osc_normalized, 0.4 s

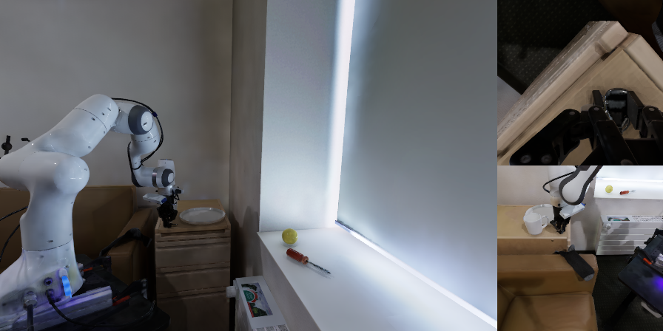R 587 297 53, 0 0 -100, -8 100 0, 30. Camera -214 -837 553, 79 60 -13, 61 -80 2

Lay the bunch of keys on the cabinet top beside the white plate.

[0.002, -0.001, 0.002, 0.000, 0.000, 0.000, 1.00]
